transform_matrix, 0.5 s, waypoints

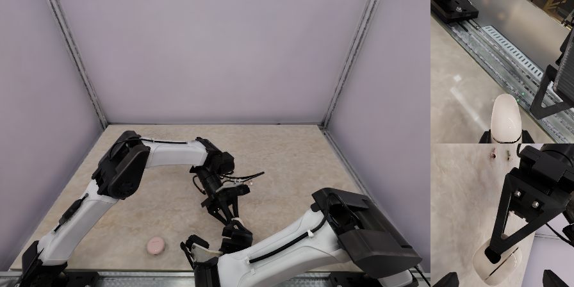R 93 -51 103, 90 -8 -42, 40 -18 90, 71. L 147 -54 80, -78 -48 -40, -61 69 39, 23. Camera -179 -11 642, 77 1 -64, 1 -100 -1
right matrix: 0.146 0.401 0.904 0.093 0.980 -0.183 -0.077 -0.051 0.134 0.898 -0.420 0.103; gripper: 0.071
left matrix: -0.087 -0.615 -0.784 0.147 -0.547 0.687 -0.478 -0.054 0.833 0.387 -0.396 0.080; gripper: 0.023

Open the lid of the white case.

right matrix: 0.050 0.615 0.787 0.069 0.881 -0.399 0.255 -0.085 0.470 0.681 -0.562 0.249; gripper: 0.072
left matrix: -0.300 -0.763 -0.572 0.181 -0.226 0.640 -0.735 -0.047 0.927 -0.091 -0.364 0.185; gripper: 0.017
